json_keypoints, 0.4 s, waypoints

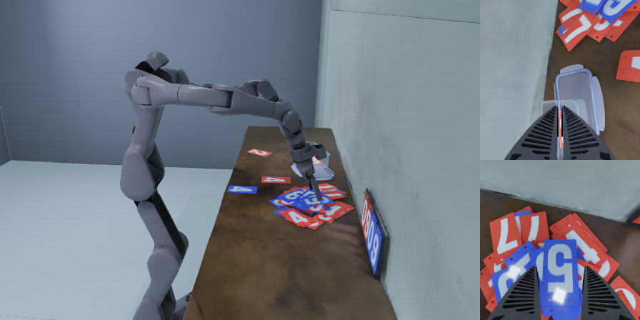R 692 -83 76, 34 17 -92, 28 -96 -7, 85. L 647 329 188, 61 -2 -79, -78 -15 -60, 6. Camera 535 -1768 830, -9 93 -34, 99 10 0
{"right": {"points": [650.6, -103.8, 186.5, 676.5, -32.9, 79.3, 706.6, -133.7, 71.8]}, "left": {"points": [573.4, 332.2, 282.4, 636.8, 327.5, 179.8, 657.2, 331.3, 195.5]}}

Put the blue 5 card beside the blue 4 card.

{"right": {"points": [649.4, -102.7, 184.7, 674.9, -31.6, 77.8, 704.7, -131.7, 69.7]}, "left": {"points": [659.1, 414.7, 312.4, 701.3, 426.3, 200.2, 718.9, 432.4, 209.4]}}
